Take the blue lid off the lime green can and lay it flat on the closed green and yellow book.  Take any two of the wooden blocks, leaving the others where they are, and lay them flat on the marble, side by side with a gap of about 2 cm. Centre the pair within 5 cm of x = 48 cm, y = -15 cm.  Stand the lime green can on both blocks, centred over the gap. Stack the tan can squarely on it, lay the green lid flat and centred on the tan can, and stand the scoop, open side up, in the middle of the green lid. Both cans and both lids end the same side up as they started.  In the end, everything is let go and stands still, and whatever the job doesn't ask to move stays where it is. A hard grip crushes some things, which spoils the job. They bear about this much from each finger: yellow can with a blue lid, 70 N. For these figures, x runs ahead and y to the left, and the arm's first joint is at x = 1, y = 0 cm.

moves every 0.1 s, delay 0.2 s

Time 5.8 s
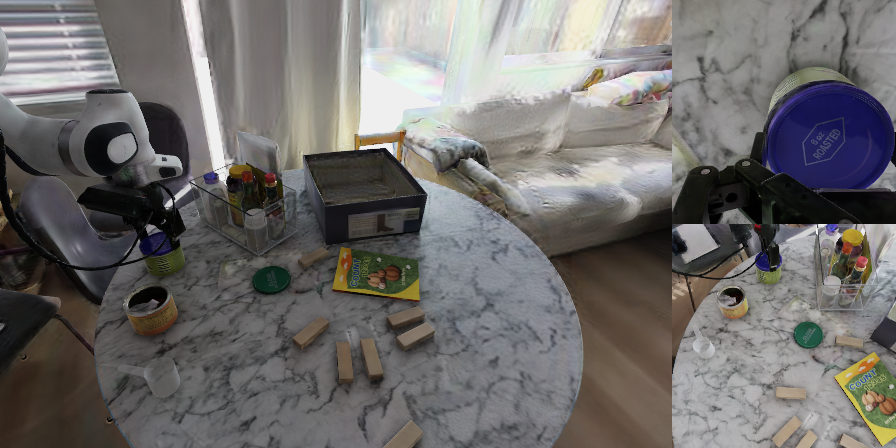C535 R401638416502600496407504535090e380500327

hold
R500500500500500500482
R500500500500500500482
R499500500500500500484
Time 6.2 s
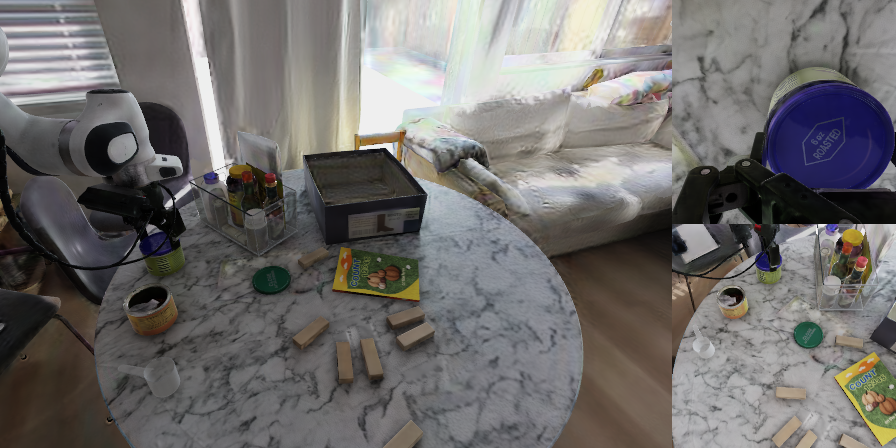C535 R401638416502600496406504535089e380500327

R499501499500500500484
R499501499500500500484
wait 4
R499495499
R499489499
R504481492
R509474486
R529473478
R546476470
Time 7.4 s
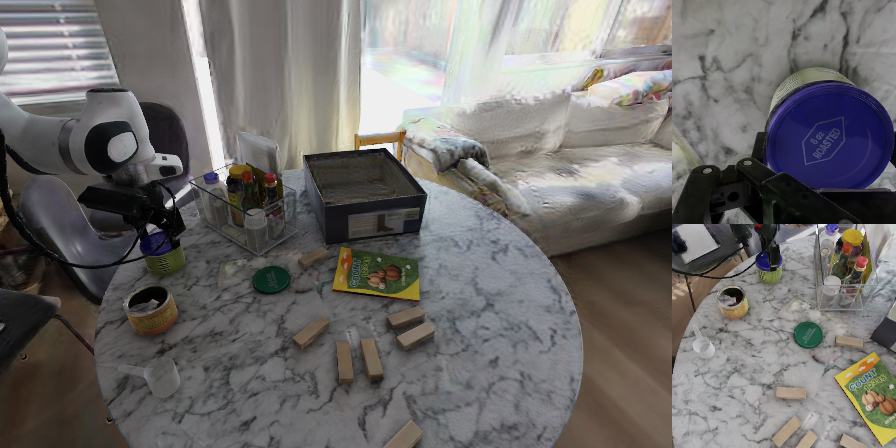C535 R402636416503600495406505535088e381499325

R562483468501501502490
R569490468502501502490
R571495473502501503490
R569498479502500502490
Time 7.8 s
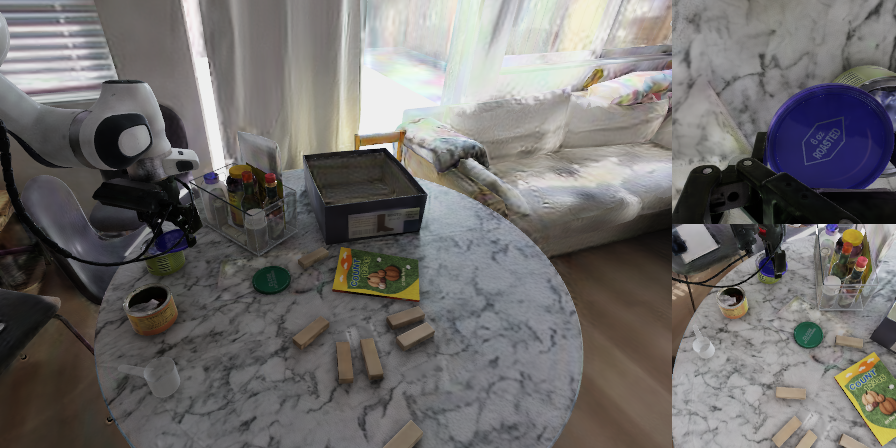C535 R419632410504600495406505535088e384497322

R568500486503500502490
R569503493503500502490
R572506498503500502490
R574509501502500502490
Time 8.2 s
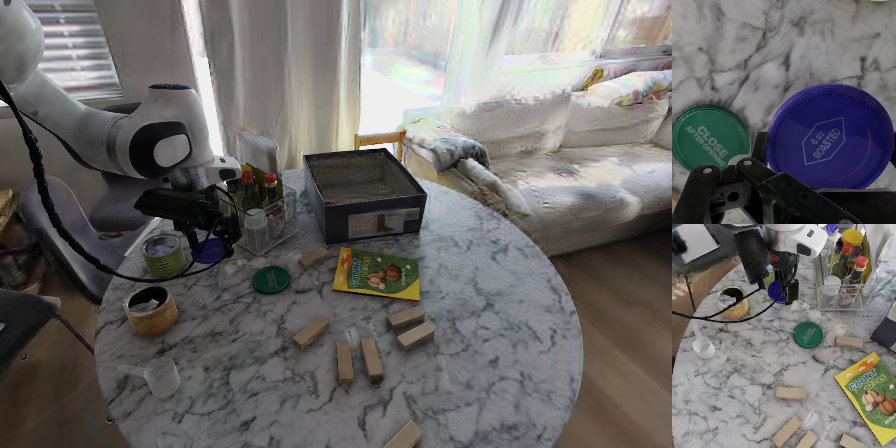C535 R441632402503600496406504535088e391499320

R575511502502501503490
R576512504502501503490
R577512506502501503490
R578512507503500502490
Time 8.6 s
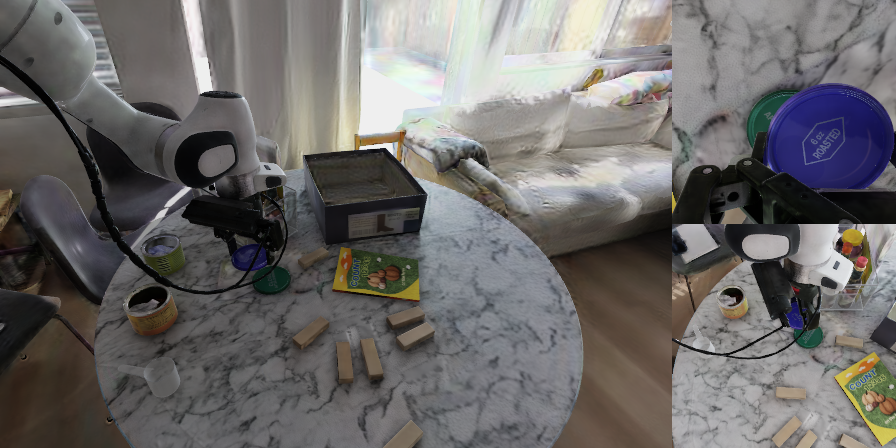C535 R463634399503600496406504535088e400505321

R578513510503500502490
R579514511503500502490
R579516514503501503490
R581517516503501503490
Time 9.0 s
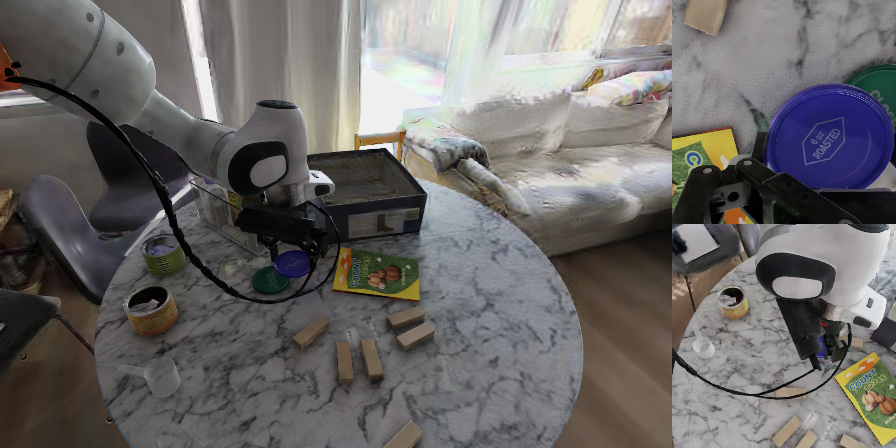C535 R485638398502600497406503534088e410517323

R574517519503501502490
R567517521504501501490
R552514521504501501490
R542509522505501500490
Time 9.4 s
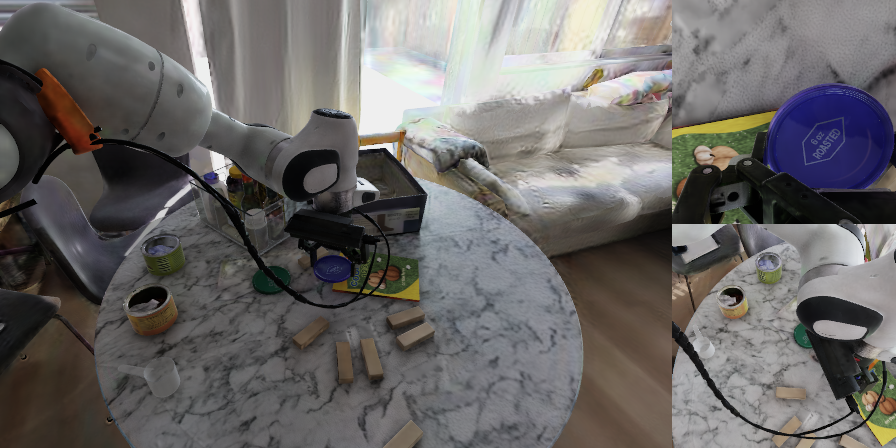C535 R504642399500600496406501535088e419534325

R531500520505501499490
R522495516505501499490
R514495510505501500490
R510496506504501500490
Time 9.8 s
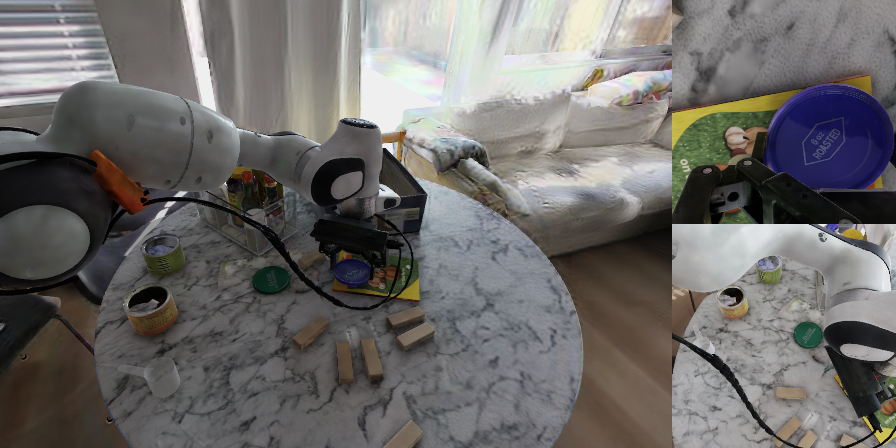C535 R512646403500600496406501534088e424551327

R508497504504501501490
R507497503504501501490
R506497502503501501490
R505497501
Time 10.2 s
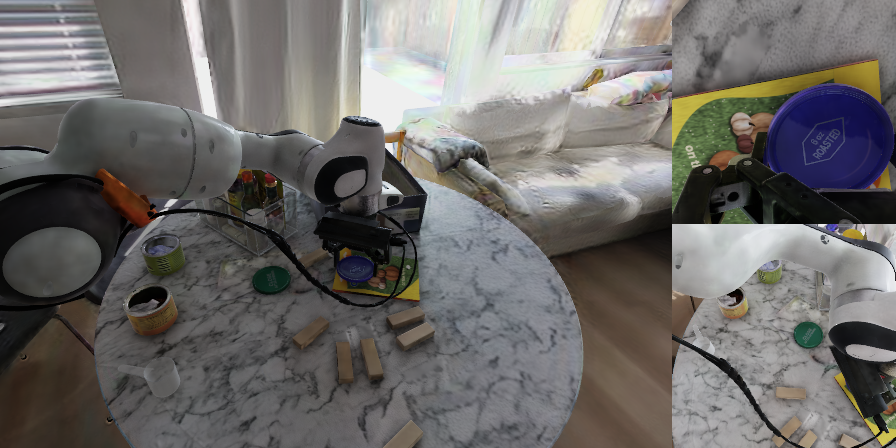C535 R513645404500600497406501535088e424556327

R502498501
Re501497499
hold
hold
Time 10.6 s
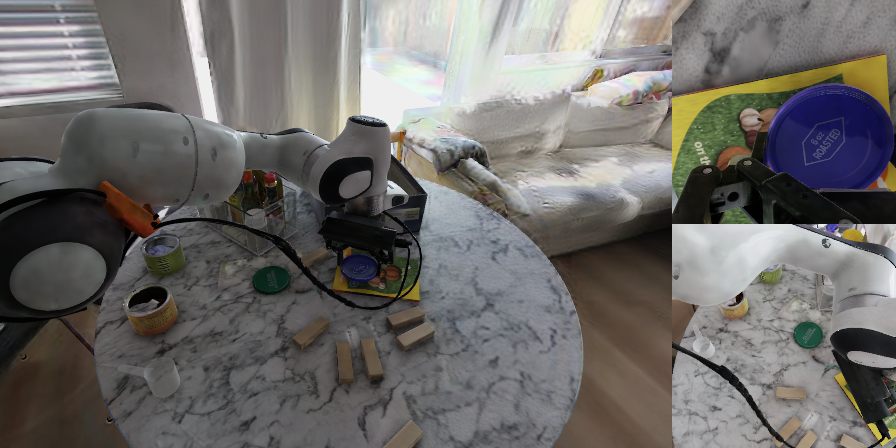C535 R515644404500600500406500535088e425558326

hold
R500500498
R501500497
R501500498
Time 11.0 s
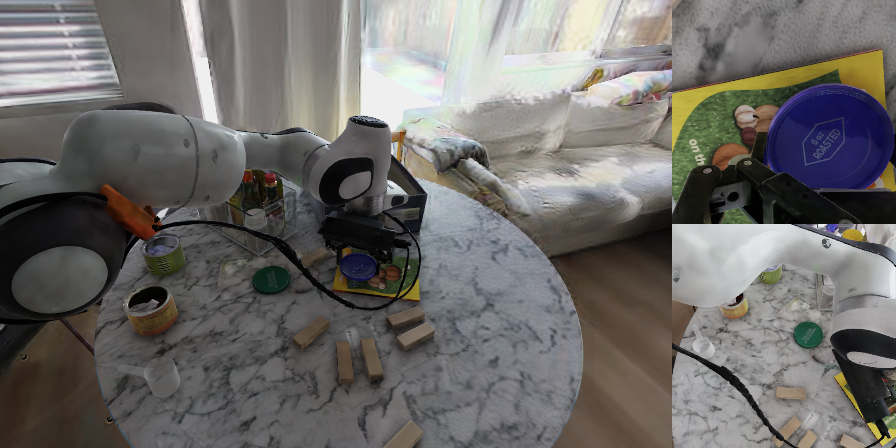C535 R514645405499600500406499535088e425558326

Re500493500
Re500493500
Re500493500
Re500493500
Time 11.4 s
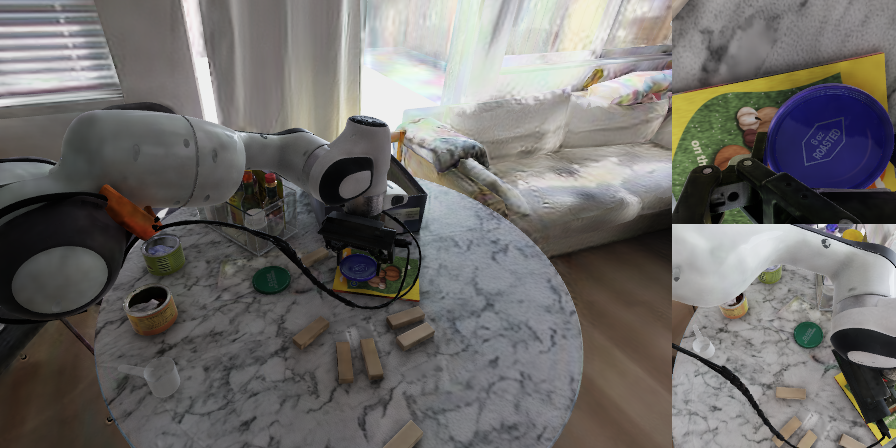C535 R515645404499600499406500535088e425559326

R501504501e500500500
R501508501e500508500
R501511501e500510500
R501512501e500510500
R501510502e500507500
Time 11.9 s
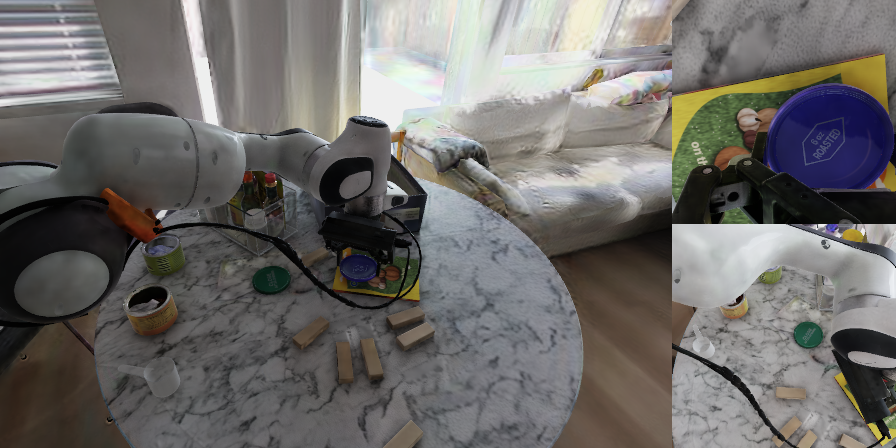C535 R514646404499600499406500535088e425560326

R501507502e500506500
R501503502e500502500
R501501502e500498500
R501500502501501499514e500495500
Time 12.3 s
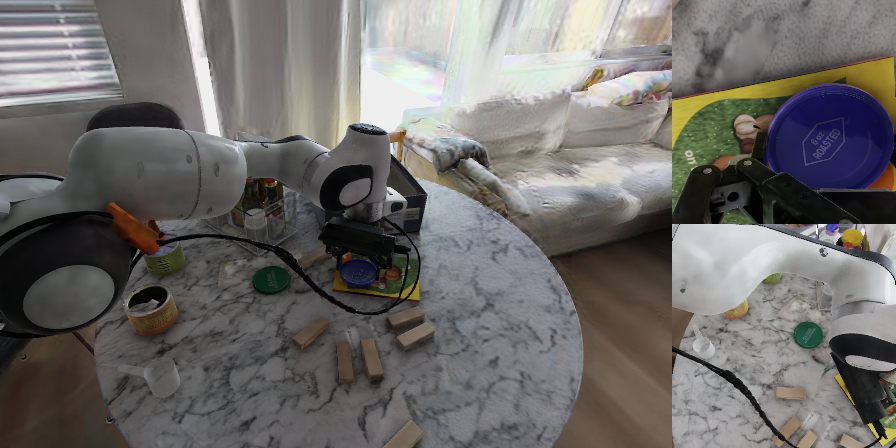C535 R515648404499600499406500535088e425564326

Re500494500
Re500494500
Re500494501
Re500494501
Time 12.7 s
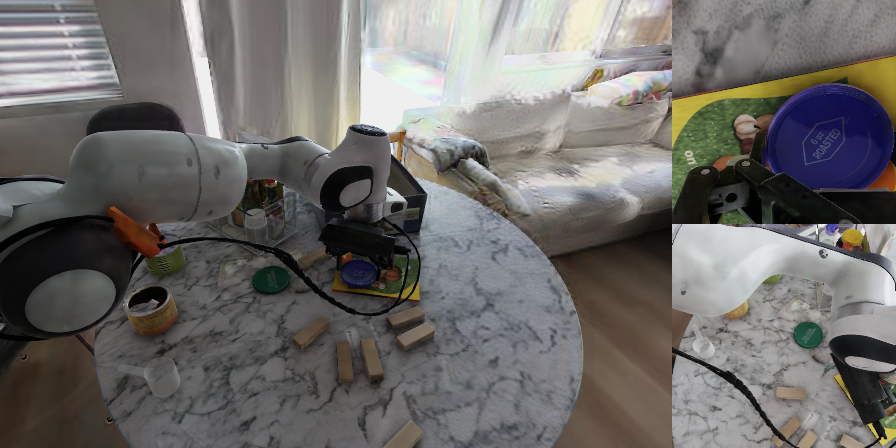C535 R515649405500600500406500535090e425564326

Re500494501
R498499499e500495501
R497500498e500496501
R497501498e500499500
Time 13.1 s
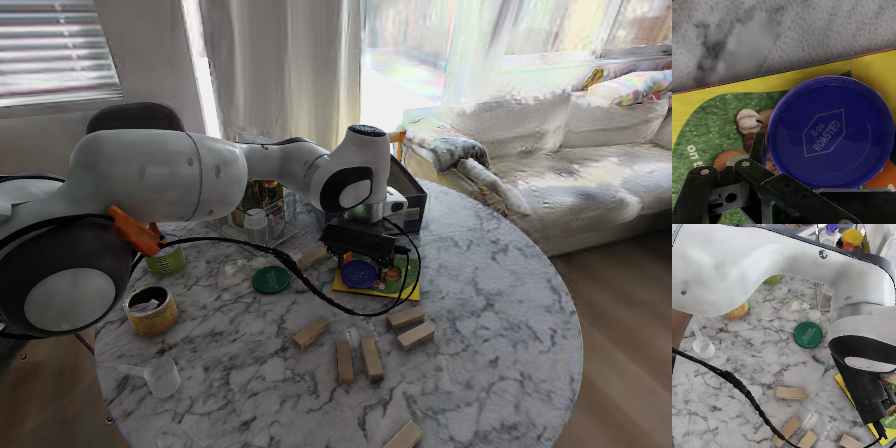C535 R515648405501600501406500535090e425563326

R498501498e500502500
R499496499e500499500
R500491500e500495500
R499482492500498500500e500464498
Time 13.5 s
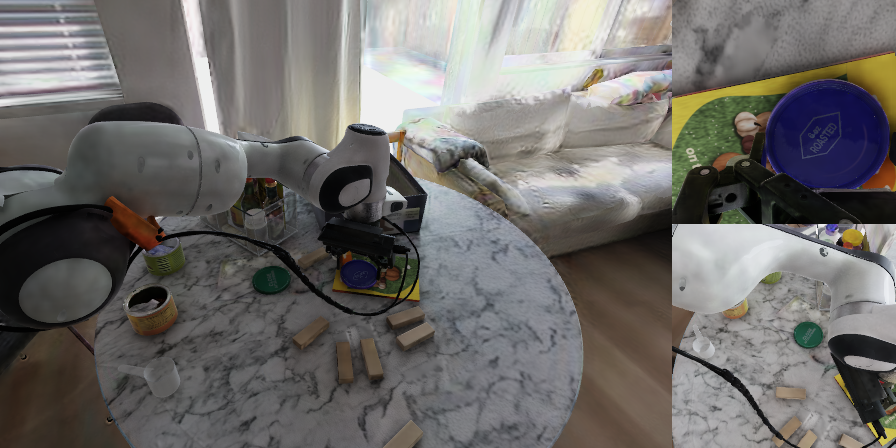C535 R515648405500600500407500535090e425559326

R498477484500497500500
R493476464500492501500
R487477447499487502500
R482481431499484503500
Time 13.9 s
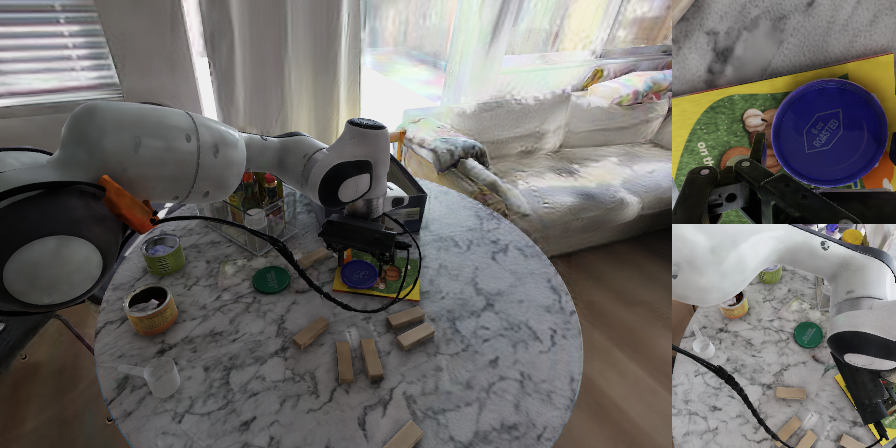C535 R516643403502600500406502534090e425550324

R471492417497482505500
R458510408496481507460
R448525406495480509460
R443532409495480509460
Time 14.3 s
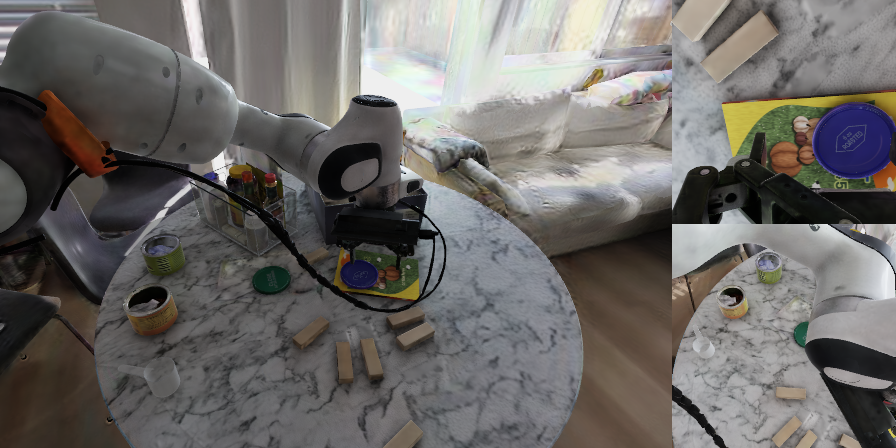C535 R522629386508600503403507522087e424528317

R449527416497479507464
R464512435500481503474
R477499449501483501484
R487493468502487499494
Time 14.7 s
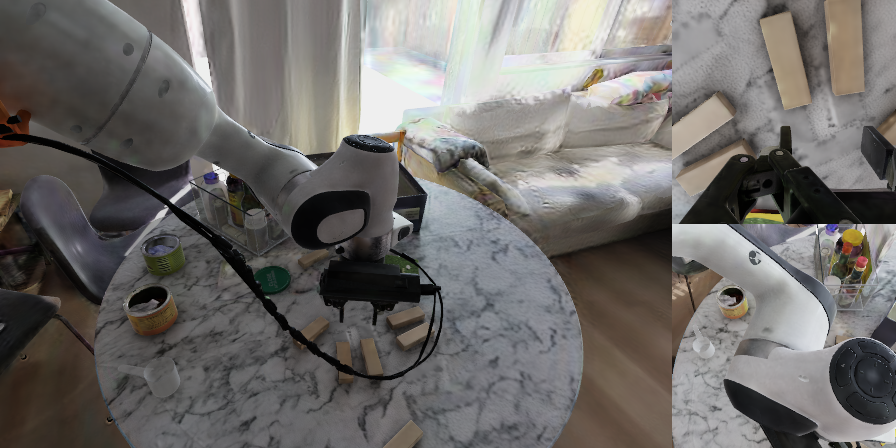C535 R508640355499600498400499504043e421512306

R493492482502490499500
R498494496502492499500
R502495505502493499500
R505496510502494499500
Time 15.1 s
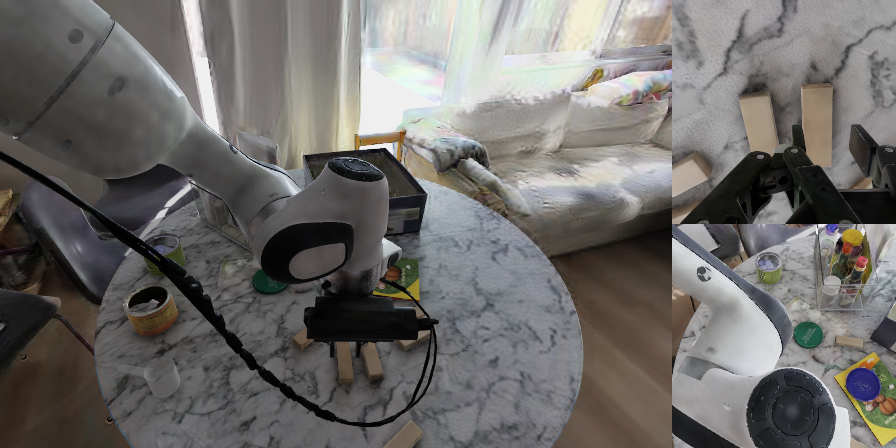C535 R504639346499600498400498498040e419507301

R508497511502495498500
R509497511502496498500
R510496510502496498500
R509497508501496499500
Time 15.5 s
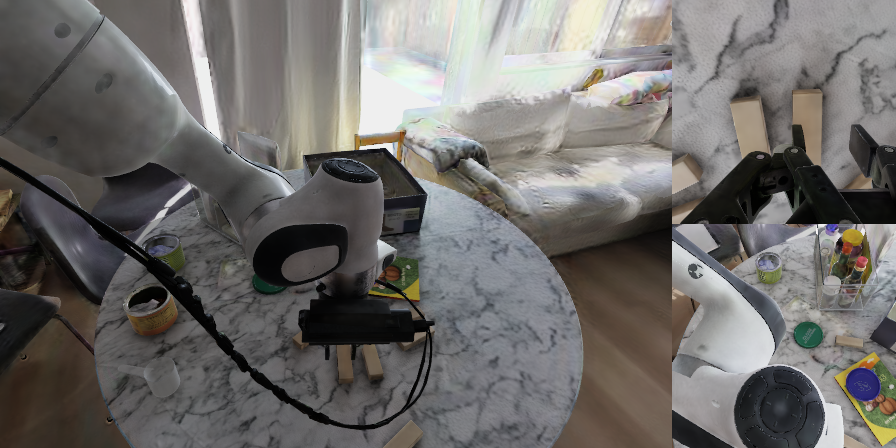C535 R504639347499600499400499496040e418506300

R509498506
R508499504
R506501502
R503503501
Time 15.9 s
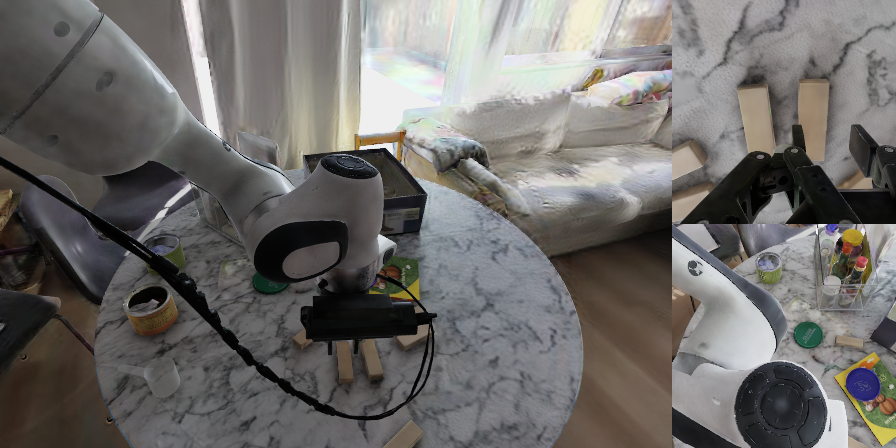C535 R505637348501600500400501493040e418506300

R501504501
R500505501
R499504500
hold
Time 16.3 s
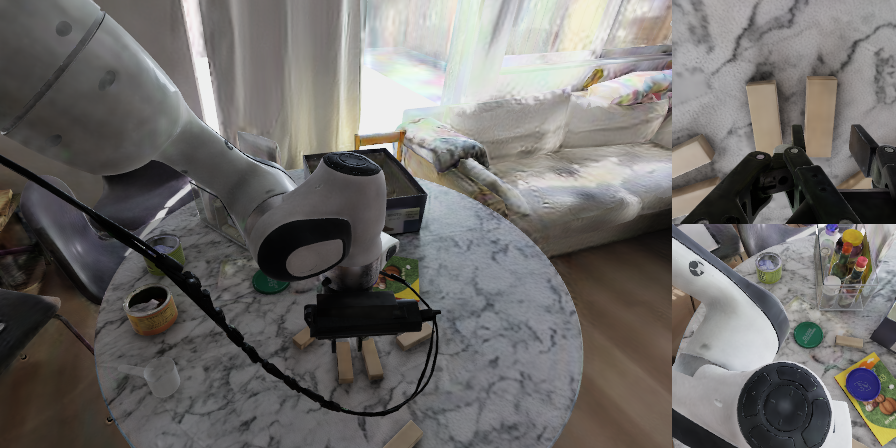C535 R506637348501600500400501493040e419506300

hold
hold
R500498500
hold
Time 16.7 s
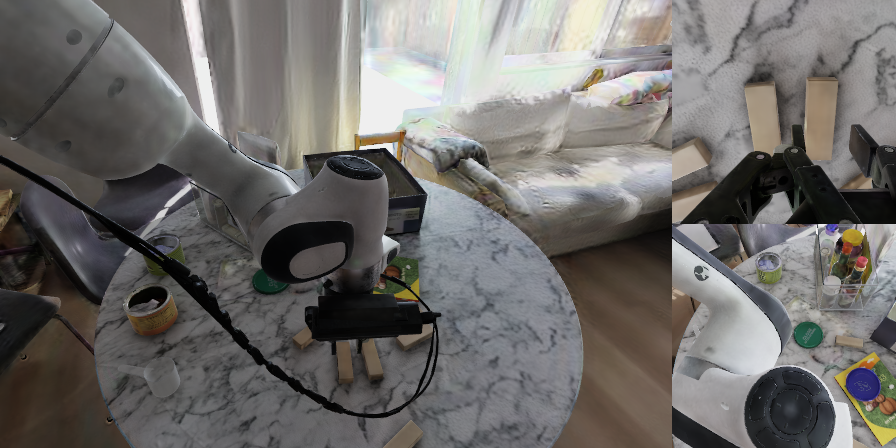C535 R506638348500600500400500493040e420507300

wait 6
R499507501
R499514502
R499521502
R500526503
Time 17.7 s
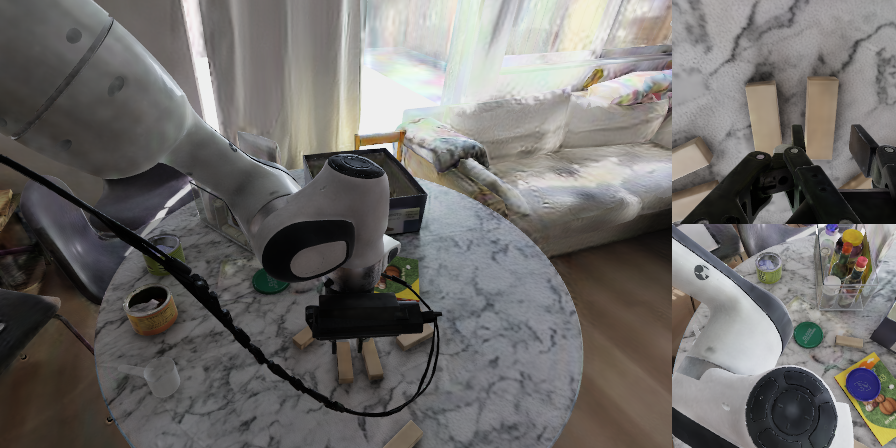C535 R506639348499600500400499493040e420508300

R502525504
R505522505
R507517506501501497500
R508513506501501497500
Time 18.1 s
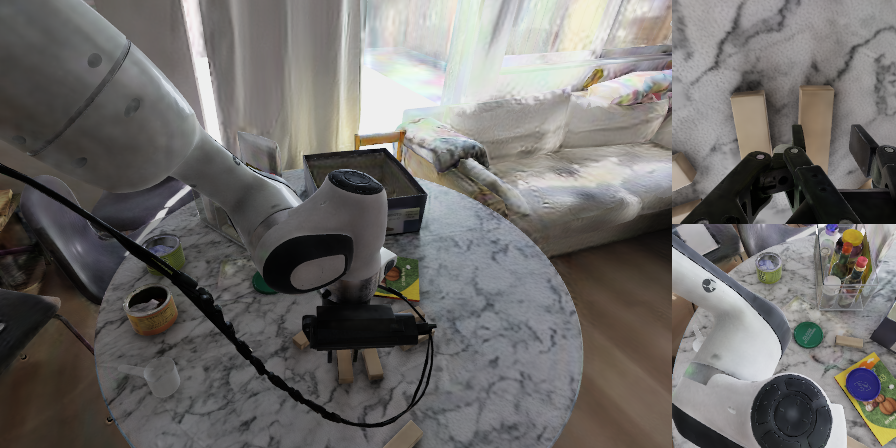C535 R504645348497600499400497493040e422510301

R508510506501501497500
R507508505501501497500
R507506505501501497500
R507505505501501497500
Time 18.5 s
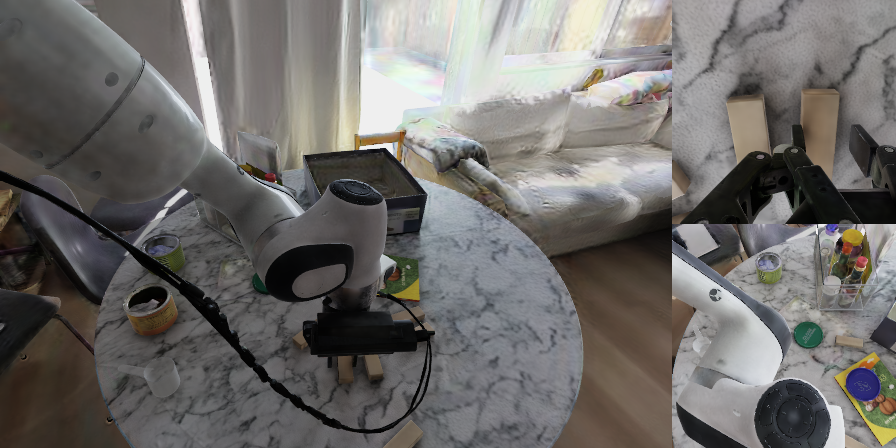C535 R504647348497600499400497493040e423512302

R507505505501501497500
R506504505501501497500
R506505504501501497460
R505504504501501497460
R503503502500501498463
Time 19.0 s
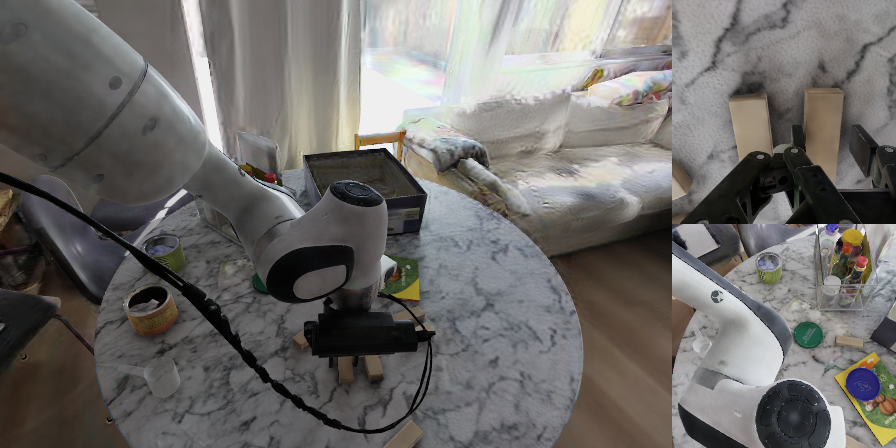C535 R505648349498600500400498493032e423512302

R502502500500501499474
R501501499500500499477
R501501499500500500477
R500501498500500500477
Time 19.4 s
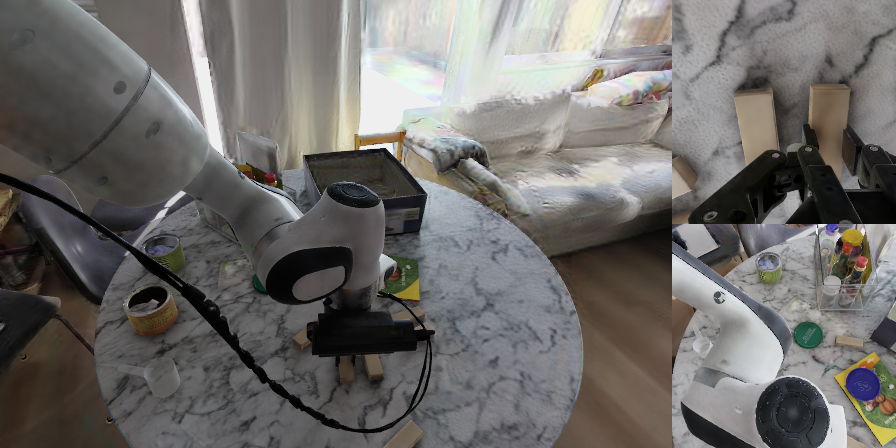C535 R506648349500600500400500494024e423513302

R500501498
R499501499
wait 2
R499496499
R499491499
R496483491500503500490
R492475483500505500490
R475467476500512500490
R456462472500517501490
